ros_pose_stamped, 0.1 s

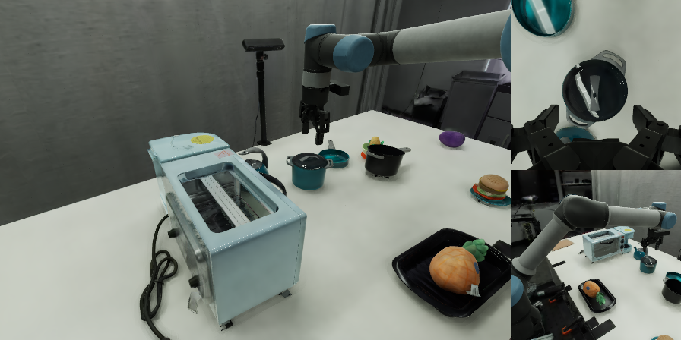R 821 -20 167, -1 1 -100, -95 31 1, 85. Camera 280 555 508, 71 -48 -51, -57 -82 -2
pose: {position: {x: 0.8205, y: -0.0199, z: 0.1669}, orientation: {x: 0.588, y: -0.809, z: -0.006, w: 0.004}}
gripper: {position: 0.0847}

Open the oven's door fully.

pose: {position: {x: 0.8213, y: -0.0203, z: 0.1736}, orientation: {x: 0.588, y: -0.809, z: -0.004, w: 0.000}}
gripper: {position: 0.0845}
